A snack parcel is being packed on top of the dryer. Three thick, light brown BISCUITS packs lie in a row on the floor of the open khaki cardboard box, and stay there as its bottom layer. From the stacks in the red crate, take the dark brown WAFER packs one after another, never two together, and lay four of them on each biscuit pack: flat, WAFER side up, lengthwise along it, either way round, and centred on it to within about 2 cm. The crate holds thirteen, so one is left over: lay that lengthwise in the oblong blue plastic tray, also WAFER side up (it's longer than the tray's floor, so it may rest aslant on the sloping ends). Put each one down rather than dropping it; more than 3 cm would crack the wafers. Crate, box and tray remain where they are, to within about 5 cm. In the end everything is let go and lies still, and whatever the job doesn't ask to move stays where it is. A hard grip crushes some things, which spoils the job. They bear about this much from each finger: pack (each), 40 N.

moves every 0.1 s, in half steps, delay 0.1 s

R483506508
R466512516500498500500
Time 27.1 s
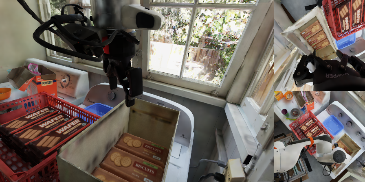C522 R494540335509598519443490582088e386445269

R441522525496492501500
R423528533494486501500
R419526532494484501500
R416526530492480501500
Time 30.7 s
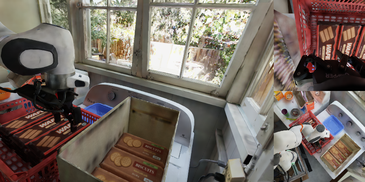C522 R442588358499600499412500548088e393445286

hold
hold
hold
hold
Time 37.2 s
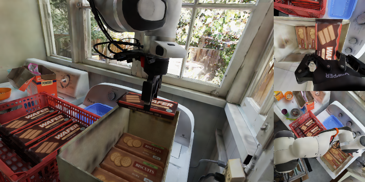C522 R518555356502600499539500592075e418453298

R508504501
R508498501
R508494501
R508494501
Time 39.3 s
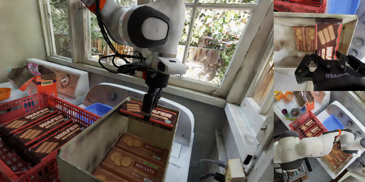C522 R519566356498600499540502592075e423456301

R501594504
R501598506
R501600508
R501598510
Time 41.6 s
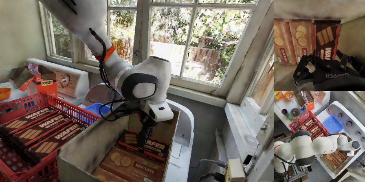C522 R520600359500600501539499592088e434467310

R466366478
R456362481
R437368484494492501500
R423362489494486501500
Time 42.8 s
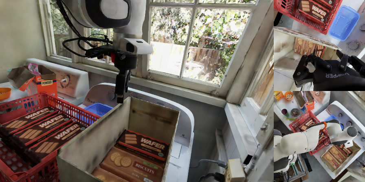C522 R492555366499600503508497600088e405447292

R409462489494468497500
R425464487494474497500
R423466487494474497500
R419468486494472497500
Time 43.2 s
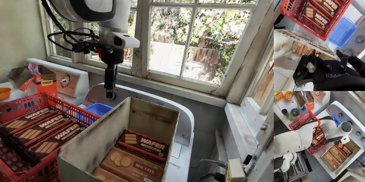C522 R481552368499600503494497600088e399446289

R408470491494468497500
R425474487494476497500
R423474489494474497500
R419478488494472497500
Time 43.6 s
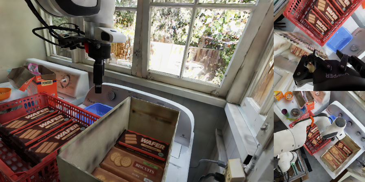C522 R469550371499600502480498598088e394445285

R410478493494470497500
R427480489494476497500
R425482491496476498500
R423484491496472498500
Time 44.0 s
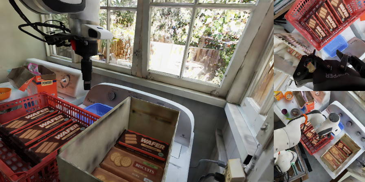C522 R458549373499600501467498594088e389444281

R412486495496470498500
R428486493498476498500
R424488495498476498500
R422490496498474500500
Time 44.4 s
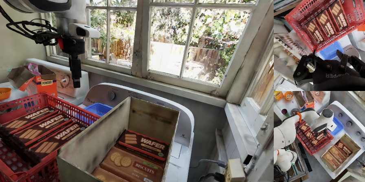C522 R446550375500600500454500589088e386444278

R411492501498470500500
R430492497500476500500
R428496499500476498500
R428500499500474498500
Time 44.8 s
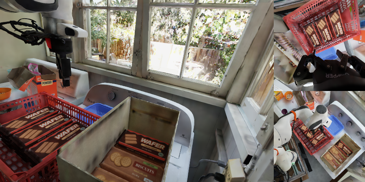C522 R434551377499600500442500581088e384444276

R417504504500470498500
R435502504502476498500
R435508504502476498500
R435514506502474496500
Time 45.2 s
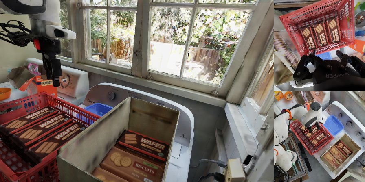C522 R423553379499600499431500573088e382444275

R427520507502470496500
R441514505502478498500
R441522507502476498500
R444532509502474498500
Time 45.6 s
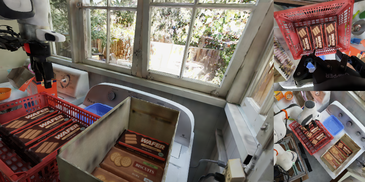C522 R412557381499600499422500563088e382444275

R436544512500470498500
R450536510500476498500
R454546511500482500500
R460554511500486500500
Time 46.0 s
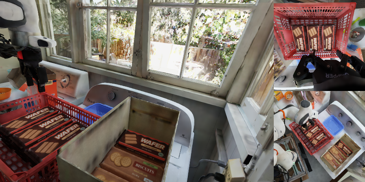C522 R403564382500600500414500552088e382444277

R458566511500486500500
R467552510500488500500
R473560509500492500500
R479566509
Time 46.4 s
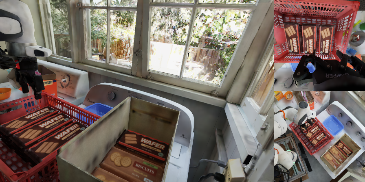C522 R397573383499600500411499546088e384444283

R483574508
R487562506
R493556505
R499548506499504494500
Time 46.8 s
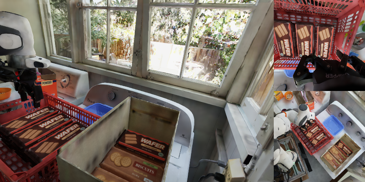C522 R393584384497600500410498544088e387445291

R503540506499504494500
R503534504501504494500
R503528504
R505516505
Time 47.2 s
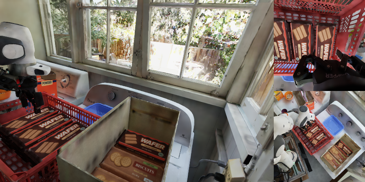C522 R393591384498600500410498544088e389447297

R508510503
R508508503
R510510503
R510512503
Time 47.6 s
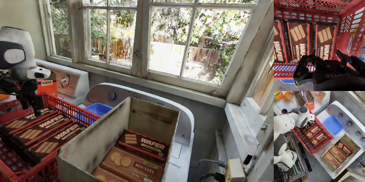C522 R392594384498600500410498544088e390447300

R510514503
R510508503
R512502503
R512498503
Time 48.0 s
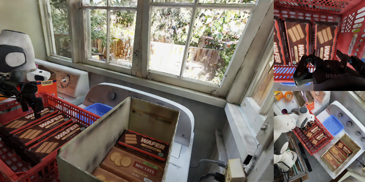C522 R392597384498600500410498544088e391448302

R514494504
R514492504
R514492504
R512492503
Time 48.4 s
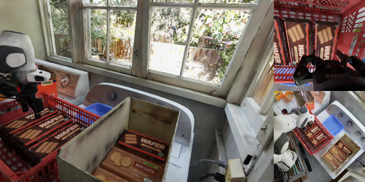C522 R392597384499600500410499544088e391448303

R508492503
R503492504
R500494502
R500494500
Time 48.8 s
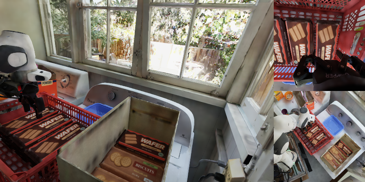C522 R394597384500600500411500545088e392448303

R498496498
R498498498
R499498496
R499500496
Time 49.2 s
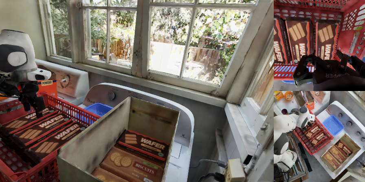C522 R393596385500600501411500545088e391448302

R500500496
R500500496
hold
hold
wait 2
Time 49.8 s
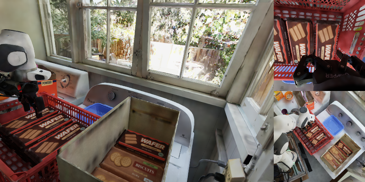C522 R393596384500600500411500545088e391448302

R500506500
R500512500500504500500
R500520500
R500526500
R500532500
R500534502
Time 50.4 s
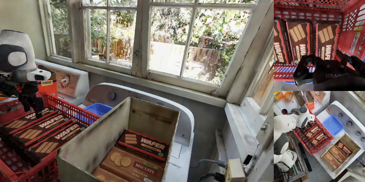C522 R394597384501600499412501547088e391448303

R500530504
R499526506
R499522508
R499518508
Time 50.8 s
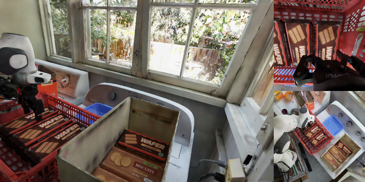C522 R393599383501600499412501547088e392449304

R501516508
R501516508
R501516508
R501516506
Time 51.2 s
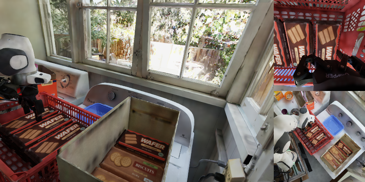C522 R393599384501600499412501547088e393449305

R500512502500500502460
R500506502500500502460
R498482502500500500460
R500460502500500500460
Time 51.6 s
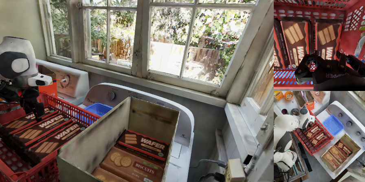C522 R394601384500600500412500547077e393450307

R502422500500500500460
R504384499500500500460
R522354487500506500490
R535338476500514500490
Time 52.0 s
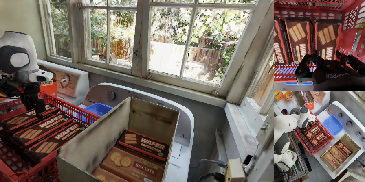C522 R395595385500600500413500549076e391448301

R561344459500528500490
R583358448500538500490
R590388442500540502490
R583414444500538504490
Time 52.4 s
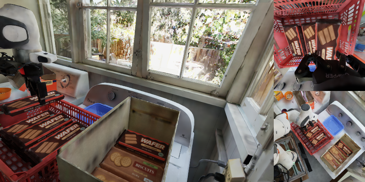C522 R405575382501600500421501561076e385445285

R573432446500536504490
R543454459500528504490
R541460459500528504490
R547462459500528504490
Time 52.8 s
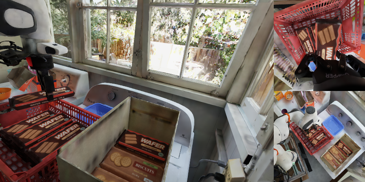C522 R419566376502600500432501574076e383444277

R560458453500532504490
R547462461500526504490
R551462462500526504490
R555462462500528502490
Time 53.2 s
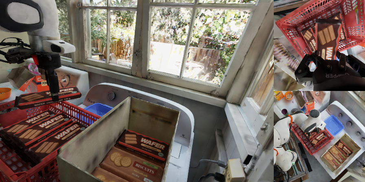C522 R428563371501600500444500583076e382444274

R565460460500532502490
R550464468500524502490
R556466467498524502490
R561466465498526502490
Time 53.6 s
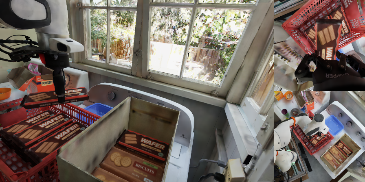C522 R438561367500600501456499590076e381444273

R571466460498530502490
R556470469498524502490
R560472469498526502490
R562474469498528502490
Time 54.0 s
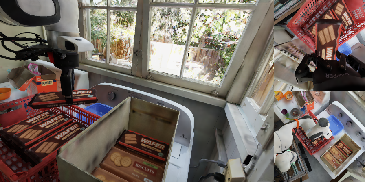C522 R448558362501600501469499595076e382444273

R573474465496530501490
R558478473496524503490
R562482473496524503490
R566482474498526504490
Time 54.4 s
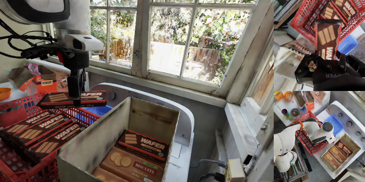C522 R459556357502600501482499598076e383444274

R576482469498530504490
R561484475498524504490
R564484474498524504490
R568486474497526506490
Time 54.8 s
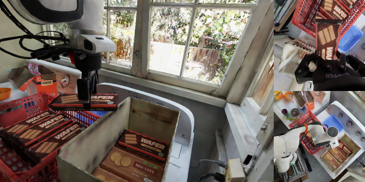C522 R469556352502600501496499600076e386444276

R576484471497530506490
R561486477496524503490
R563486478496524503490
R567486476498526504490
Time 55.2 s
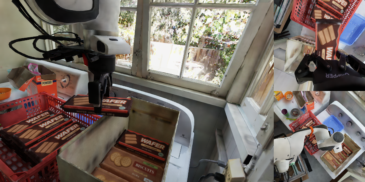C522 R480555347502600501510499599076e390444279

R576486471497530506490
R561486477497524506490
R565488476497524506490
R567490478497526506490
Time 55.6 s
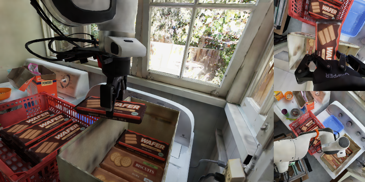C522 R491555343502600501524499597076e395445282

R569490478498526504490
R559490481500522504490
R550490484499516506490
R542488489499512506490
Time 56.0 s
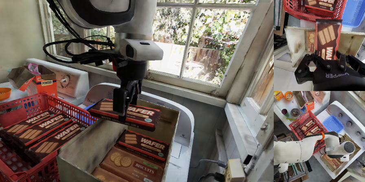C522 R501555338502600500536499593076e401446284

R535488494499508506490
R529488497499506506490
R522488501499504506490
R516488502501504506490
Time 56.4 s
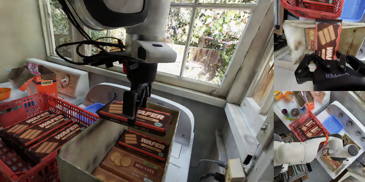C522 R507555336502600500540500592076e405446286

R512492503
R508498503
R503502504
R501502506
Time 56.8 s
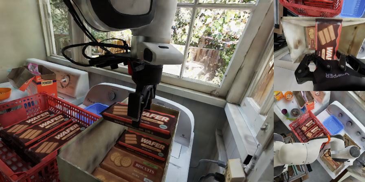C522 R510556334502600499541500591076e407447287

R499498510
R499492512
R499490512
R499488512
